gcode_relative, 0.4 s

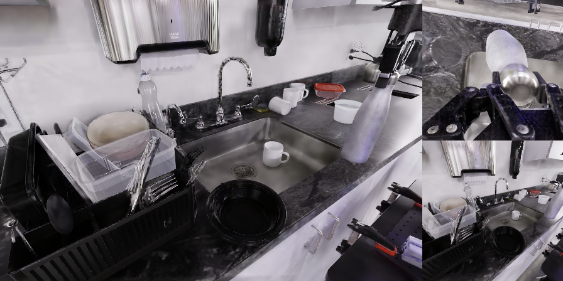R 299 22 264, 3 2 -100, -13 99 1, 41. Camera 101 666 405, 73 -46 -50, -54 -84 -3

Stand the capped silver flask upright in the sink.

G91 G1 X36.1 Y30.8 Z-0.9 A0.1 B0.4 C0.2 S1.2
